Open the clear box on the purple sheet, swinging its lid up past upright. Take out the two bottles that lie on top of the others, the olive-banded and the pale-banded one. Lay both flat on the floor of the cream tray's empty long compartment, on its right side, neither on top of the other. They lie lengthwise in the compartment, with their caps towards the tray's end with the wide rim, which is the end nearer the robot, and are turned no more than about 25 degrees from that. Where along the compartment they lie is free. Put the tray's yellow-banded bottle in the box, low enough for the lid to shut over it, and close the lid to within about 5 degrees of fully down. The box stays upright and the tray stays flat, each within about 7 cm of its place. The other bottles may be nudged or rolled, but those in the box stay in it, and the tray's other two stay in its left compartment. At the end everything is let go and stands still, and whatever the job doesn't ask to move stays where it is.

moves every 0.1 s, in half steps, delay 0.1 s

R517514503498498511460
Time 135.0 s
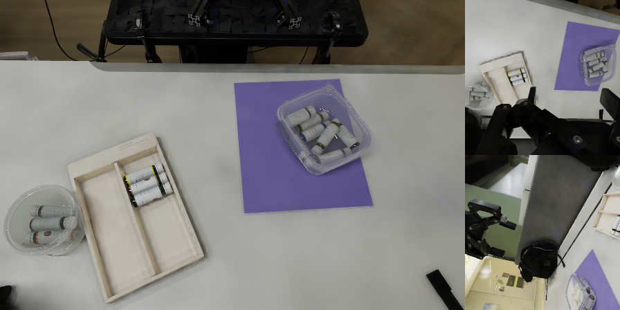C562 R477561351518598497597483519088e505476465

R534528509494496523460
R555544514491494530460
R572552522489496531460
R577550531488496529460
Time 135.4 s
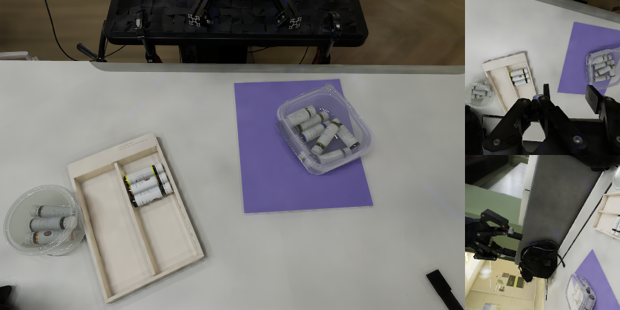C562 R481567350509599497597491521051e507476466

R575548534487496528460
R573546536485496529465
R572546534485496529481
R551530527487498520494
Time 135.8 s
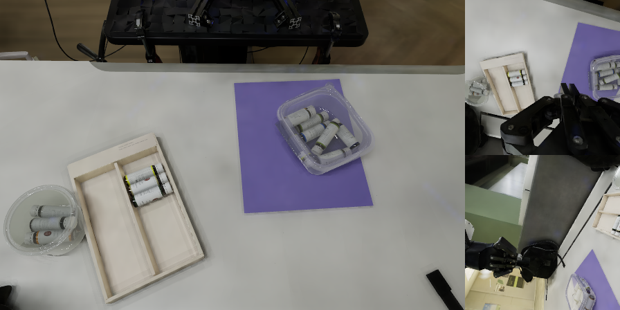C562 R493576353496600494597505524004e510477472

R550532525487498520500
R550532522488498522500
R560540523488496525500
R551530519489496519500
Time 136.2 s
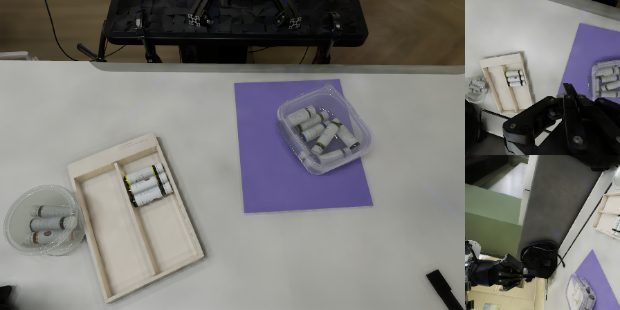C562 R502583356486599490595516525000e512478476

R554532520489496519500
R554534520488496522500
R564540521488496525500
R551530517489496519500
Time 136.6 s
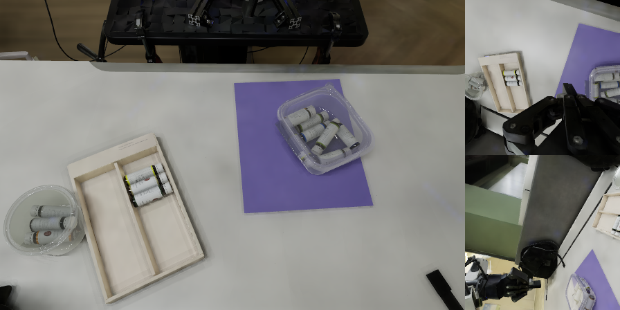C562 R510590359476596487593526527000e515478476

R554534517489496519500
R556538513489496519500
R565548512488496522500
R554542510490496518500
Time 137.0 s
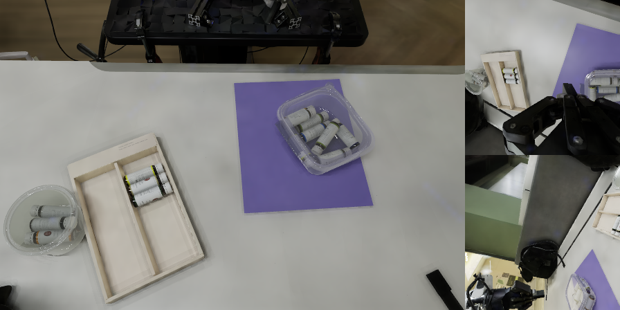C562 R519595362466593483589537527000e519478476

R558548508492496517500
R559552507493496519500
R567558507493496522500
R553546501494496516500
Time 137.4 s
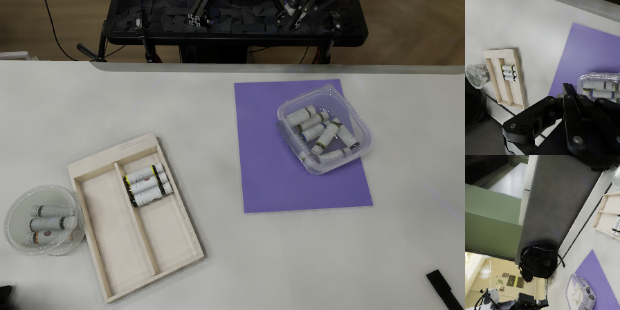C562 R527602365457588478583548528000e522478472

R558546498495498515500
R561546494495498518500
R569552496495498522500
R557544496497500517500
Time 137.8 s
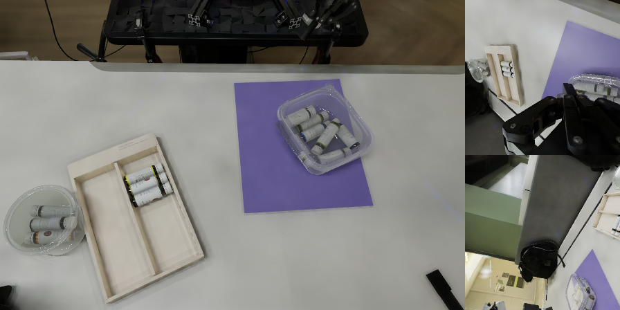C562 R534608367451583474578555528000e526477466

R564550499498500516500
R565552498498500518500
R572556501497500521500
R565550501499502513500
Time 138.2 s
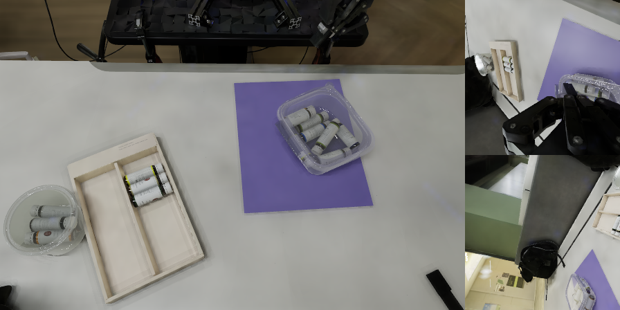C562 R543614369441575469570566527000e528477449

R570556502500502512500
R573558502498500516500
R581562507495498522500
R570554509497498517500
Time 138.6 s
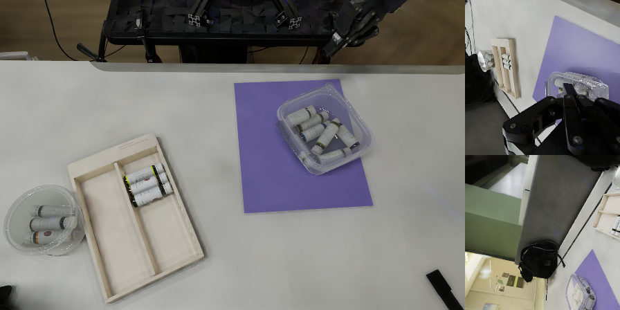C562 R552621370435569468564572527000e528481427

R565564508496498519500e561588374
R558568500493498522500
R552564495491498523500
R538564492492498517500
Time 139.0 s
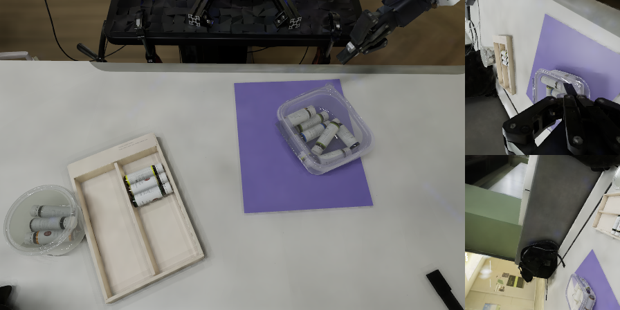C562 R560629373430562466556578527000e535492409

R522562490495500510500
R506554484496502505500
R500540481
R500524481
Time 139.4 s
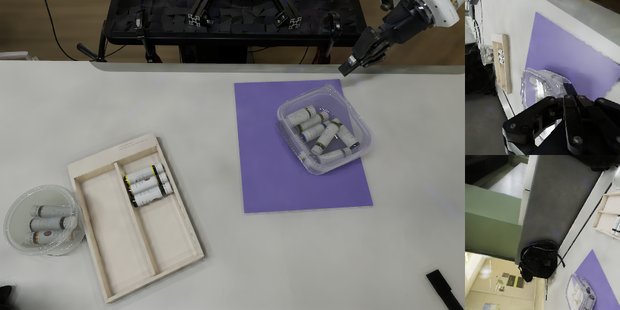C562 R563639373427559466552581527000e542502401

R502516484494498502500
R503514486494498502500
R502514489494498502500
R501518487494498502500
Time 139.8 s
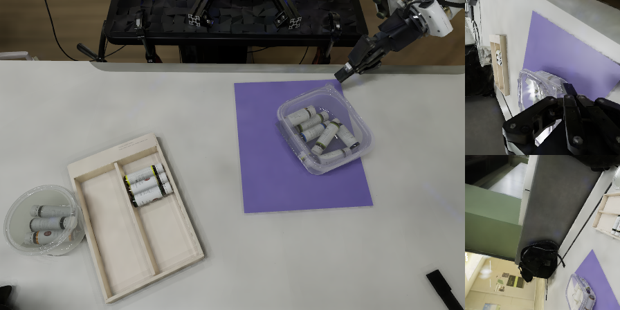C562 R562642372426559466552581527000e542505398

R501520487494498502500
R502518489493498500500
R506514491494498499500
R509510492
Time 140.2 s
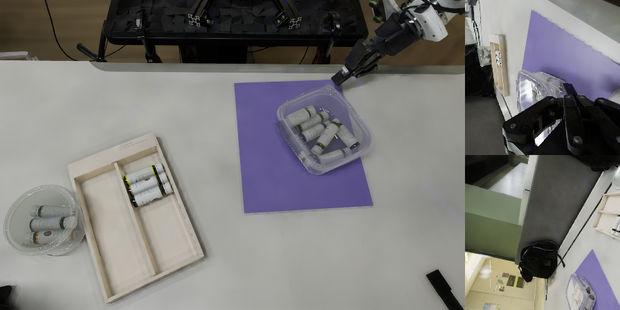C562 R561644371426558466552581526000e542506397

R511506491
R511504491
R511504491
R509504492
R508504495
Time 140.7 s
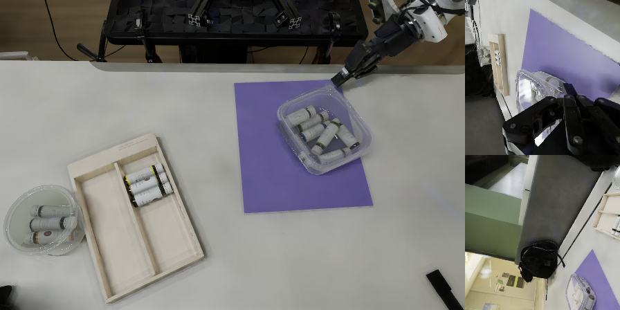C562 R561644371426558465552581526000e542506397

R505504497
R503502498
hold
hold
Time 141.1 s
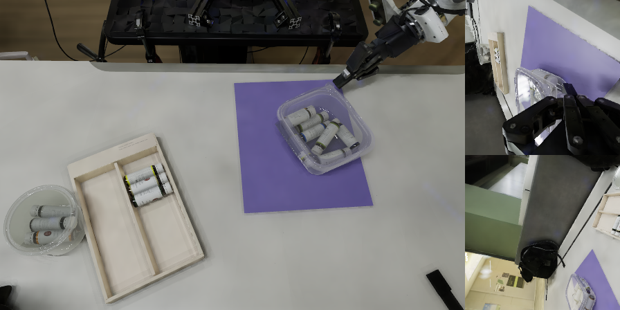C562 R562645370427558464552582525000e543507397

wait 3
R493498497
R486496493
R482494490
R478492488
R476486489
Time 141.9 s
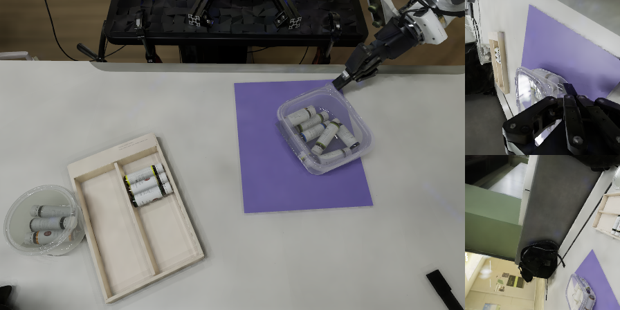C562 R561645369426557464552582525000e543507396

R477480491
R475472490
R473464491
R472452490
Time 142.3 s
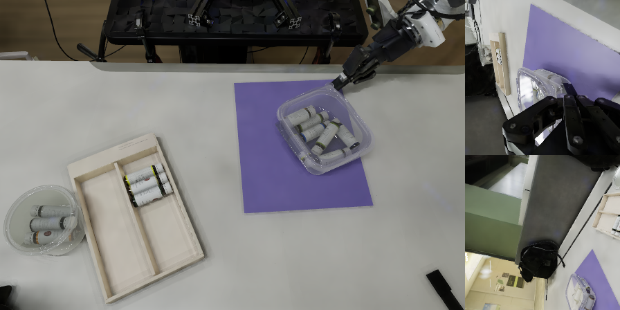C562 R560645368426557465552582524000e542507396

R468440488
R464428485
R459420484
R455412482
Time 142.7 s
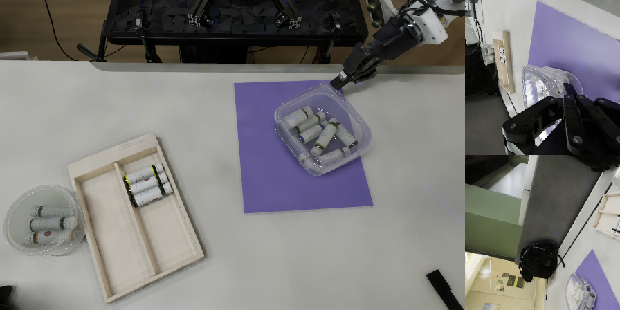C562 R558642366426557464552582523000e540505397

R450406482
R447410485516488499500
R446416487525476498500
R444422491531466496500
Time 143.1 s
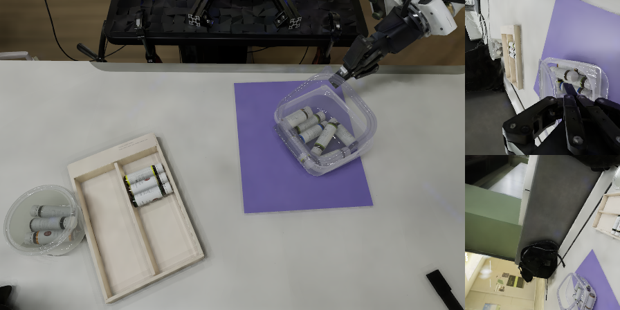C562 R554631359427558462551582527000e534495404

R441426493534462497500
R435428492534458497500
R432430492535458499500
R430434491535458499500
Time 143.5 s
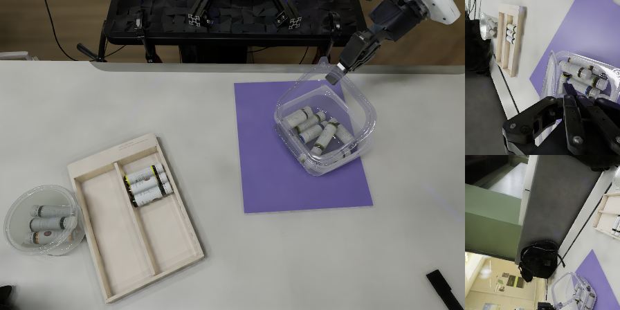C562 R551625355436566460548575546000e527486415

R429438489533458500500
R427444488532458498500
R426452486532458498500
R426458486532458498500
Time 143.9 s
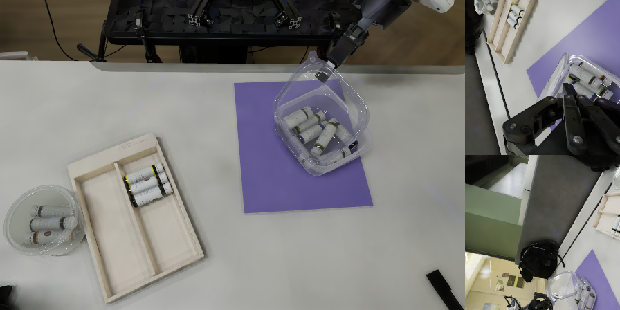C562 R544618351447575460537563569000e524479431

R425464484531458496500
R428472485531458496500
R428476485531458496500
R444486484531458496532
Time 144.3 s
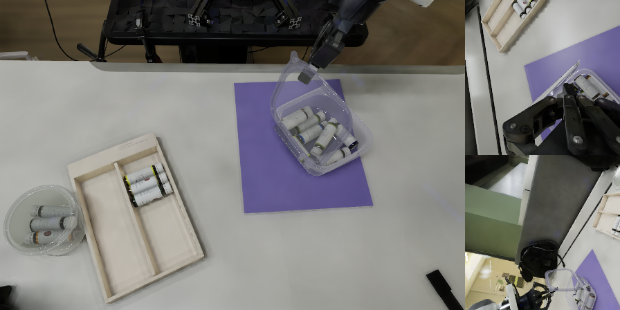C562 R533614346457583464518546587000e522476441

R459492481532458494532
R493504486532458494530
R523514487532458494517
R546522487533458493505
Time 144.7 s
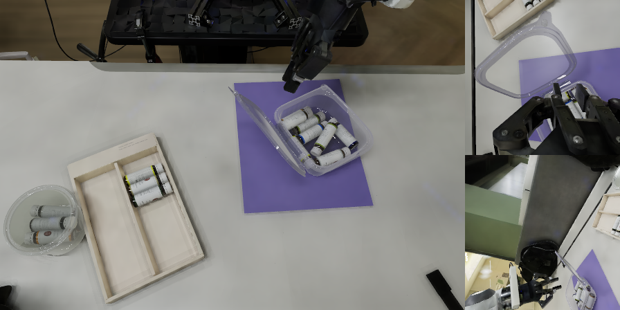C562 R528614343466589471499531595030e520476440

R561532484535458491500
R566536481537458490500
R566540481538458492500
R563540480539458494500
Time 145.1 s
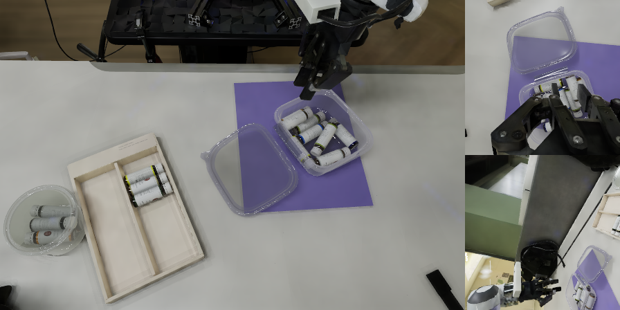C562 R535617342474594479479516596032e519477434

R563540480539458494500
R566538481541458493500
R566536481539458491500
R568534480539458491500
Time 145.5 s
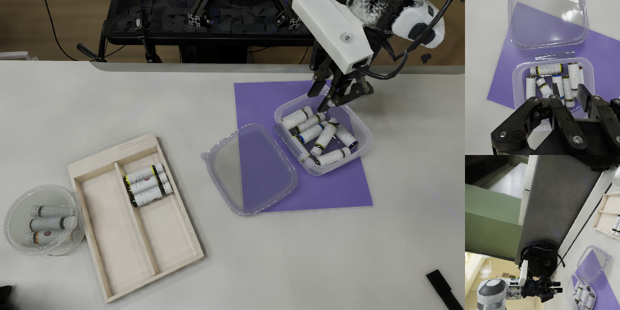C562 R543623340478597491458499591032e517481423

R566534481539458491500e499544415
R564540484539458491500e500550412
R561542487539460491500
R546534489529472493500
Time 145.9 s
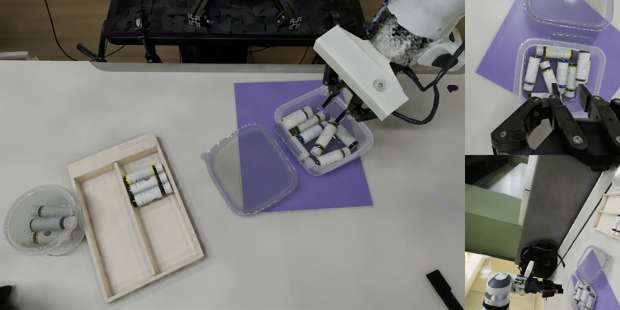C562 R551628338480598504440484578032e517486412

R532534491528474491500
R523532495525476491500
R518528498523476492500
R516522499519482492500
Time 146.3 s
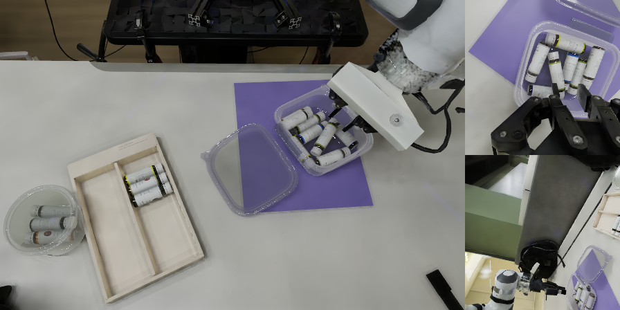C562 R555634337481597514429477567032e516492403

R514518500517484493500
R513512501517484493500
R511510502518482495500
R509510503518482495500
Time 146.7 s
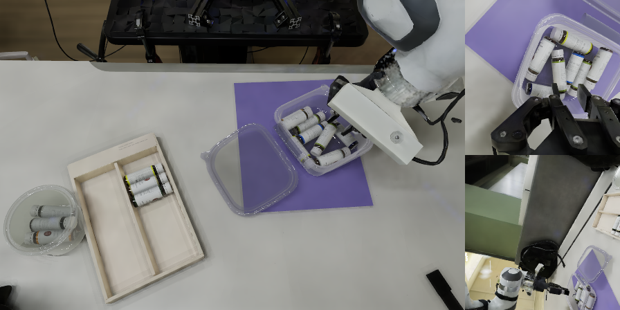C562 R556638338481596519424473559032e516496399

R511512502517482493500
R510508501514486493500
R511502498510490493500
R509496496507494496500
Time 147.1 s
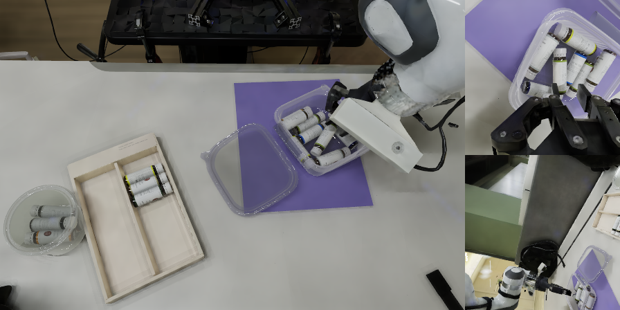C562 R556640339480595524420470551032e516499396

R508492497505496497500
R508490497505496497500
R509490499505496497500
R509492499
